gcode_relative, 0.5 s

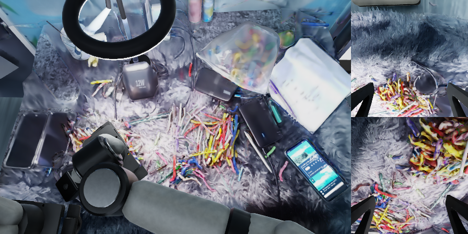R 436 65 123, 11 -5 -99, 76 65 5, 85. L 306 174 154, 3 -2 -100, 2 100 -2, 89. Camera 310 -79 683, 38 6 -92, 5 -100 -5

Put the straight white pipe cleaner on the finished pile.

T1 G91 G1 X-36.3 Y-74.9 Z4.1 A2.7 B7.0 C9.5 S89.9
T2 G91 G1 X0.4 Y-0.7 Z2.1
